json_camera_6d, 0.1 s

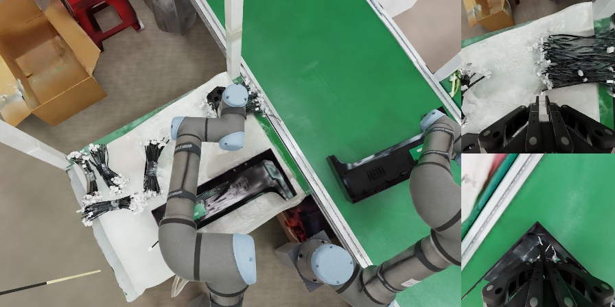R 823 -19 1440, -1 22 97, -37 91 -21, 0. L -35 -94 1414, -16 26 95, 91 -34 25, 17. Camera 1421, 0 -23 -97
{"right": {"position": [0.823, -0.019, 1.440], "rotation": [0.929, 0.362, -0.073, -0.369, 0.905, -0.211], "gripper": 0.000}, "left": {"position": [-0.035, -0.094, 1.414], "rotation": [-0.385, -0.904, 0.185, 0.908, -0.335, 0.250], "gripper": 0.017}}

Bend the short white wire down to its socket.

{"right": {"position": [0.823, -0.020, 1.436], "rotation": [0.930, 0.362, -0.072, -0.368, 0.905, -0.213], "gripper": 0.000}, "left": {"position": [-0.032, -0.080, 1.414], "rotation": [-0.030, -0.973, 0.230, 0.981, 0.016, 0.194], "gripper": 0.018}}
